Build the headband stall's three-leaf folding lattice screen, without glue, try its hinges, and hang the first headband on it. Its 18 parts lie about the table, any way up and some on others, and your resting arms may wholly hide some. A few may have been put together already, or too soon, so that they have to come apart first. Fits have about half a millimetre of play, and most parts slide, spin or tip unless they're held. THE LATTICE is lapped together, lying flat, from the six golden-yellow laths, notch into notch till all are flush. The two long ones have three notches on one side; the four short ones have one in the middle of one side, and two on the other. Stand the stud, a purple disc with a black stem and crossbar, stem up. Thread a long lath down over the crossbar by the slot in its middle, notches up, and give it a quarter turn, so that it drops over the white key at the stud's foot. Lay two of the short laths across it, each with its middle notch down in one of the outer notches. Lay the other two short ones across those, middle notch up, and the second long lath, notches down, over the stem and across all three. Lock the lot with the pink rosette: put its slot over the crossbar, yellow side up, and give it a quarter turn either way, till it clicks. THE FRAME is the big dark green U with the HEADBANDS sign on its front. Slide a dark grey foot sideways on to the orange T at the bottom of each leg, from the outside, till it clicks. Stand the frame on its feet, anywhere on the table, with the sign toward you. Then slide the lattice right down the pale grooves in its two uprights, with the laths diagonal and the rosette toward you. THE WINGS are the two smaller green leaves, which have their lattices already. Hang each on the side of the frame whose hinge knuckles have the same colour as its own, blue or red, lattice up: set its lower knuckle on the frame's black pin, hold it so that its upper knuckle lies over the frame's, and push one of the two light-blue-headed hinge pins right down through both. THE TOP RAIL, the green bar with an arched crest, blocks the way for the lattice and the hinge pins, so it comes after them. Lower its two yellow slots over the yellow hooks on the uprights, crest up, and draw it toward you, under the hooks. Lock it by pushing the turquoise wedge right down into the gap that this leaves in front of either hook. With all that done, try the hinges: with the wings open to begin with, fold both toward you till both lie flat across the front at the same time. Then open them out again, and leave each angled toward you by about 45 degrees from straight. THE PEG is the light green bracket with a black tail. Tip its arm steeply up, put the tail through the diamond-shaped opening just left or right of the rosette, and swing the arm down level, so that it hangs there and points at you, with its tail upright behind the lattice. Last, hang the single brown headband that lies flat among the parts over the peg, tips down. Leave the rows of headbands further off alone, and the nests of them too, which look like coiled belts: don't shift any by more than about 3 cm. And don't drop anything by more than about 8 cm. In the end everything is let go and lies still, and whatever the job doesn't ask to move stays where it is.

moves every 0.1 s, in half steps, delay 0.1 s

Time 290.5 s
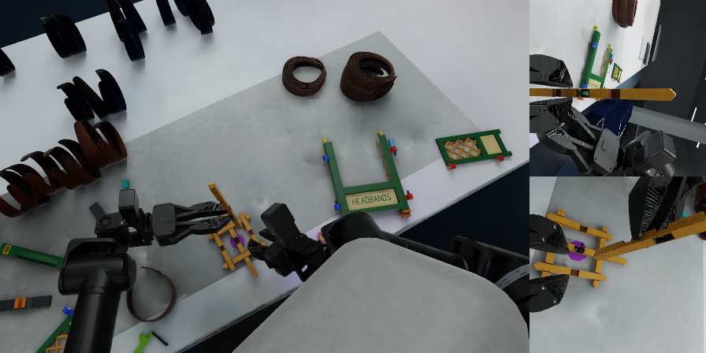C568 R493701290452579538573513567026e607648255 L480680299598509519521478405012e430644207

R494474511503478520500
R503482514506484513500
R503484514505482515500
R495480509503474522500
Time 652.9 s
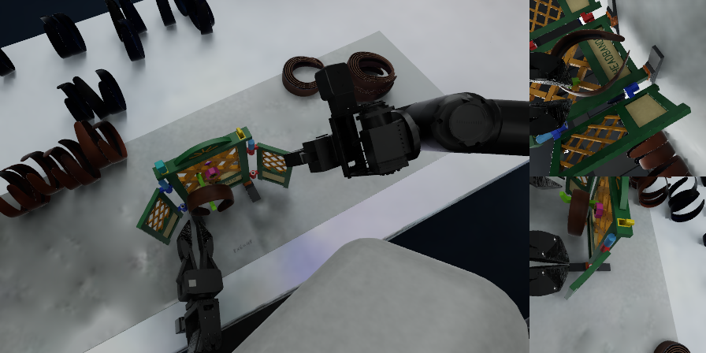C568 R511655323456585530585528544000e624595295 L457680294480520596413452492016e455645150

L462498463499518502500
L470498472499516502500e487472472
L481504482497508503500e518490479
L478504485497502501500
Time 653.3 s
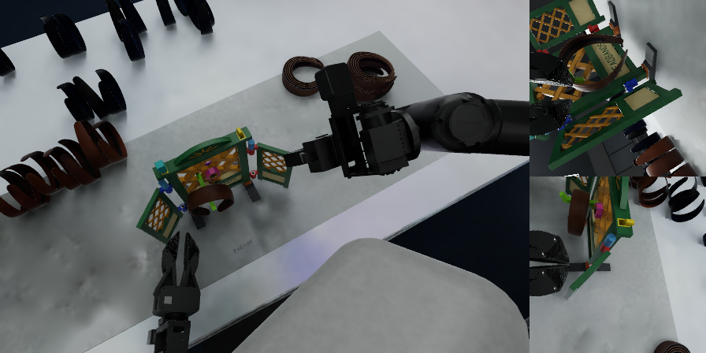C568 R511655323456585530585528544000e624595295 L452679288494520598413451504016e448638143

L483500488500506500500
L481500487499506502500e515496488
L485506488e531502490
L486502491501500498500
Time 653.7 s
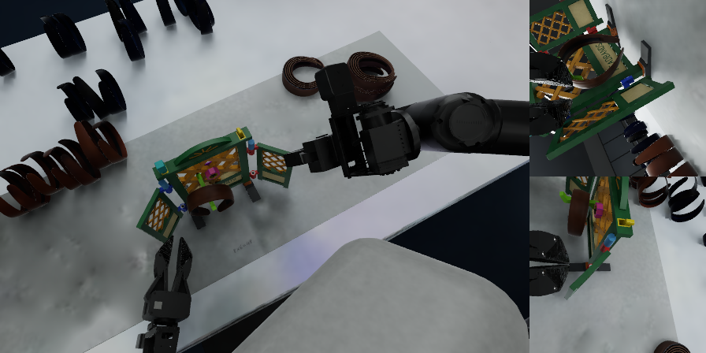C568 R511655323456585530585528544000e624595295 L449679285497520598413451508016e450636140

L488502491500504500500
L488504491e521502495
L488502491499504502500e532506495
L488502491
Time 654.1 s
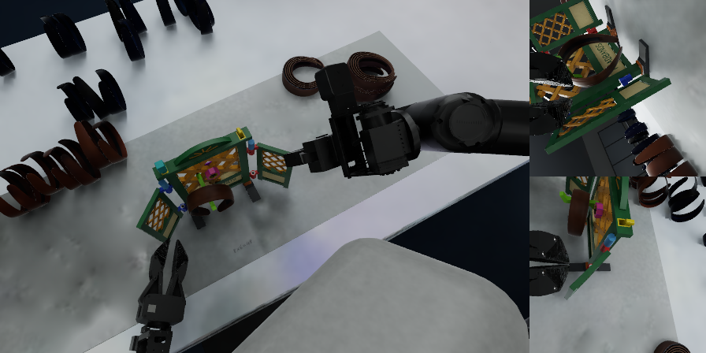C568 R511655323456585530585528544000e624595295 L447679284500520598414451510016e453636139

L491502495
L499504497
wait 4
R498500499500502500540
R498500499500502500540
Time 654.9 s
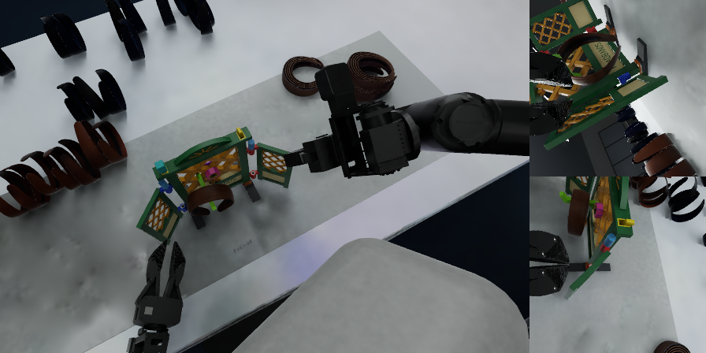C568 R511655323456585530585528544003e624595295 L446679283500520598414451510016e455637139

R499500497500500500533
R499502497498500499514
hold
hold
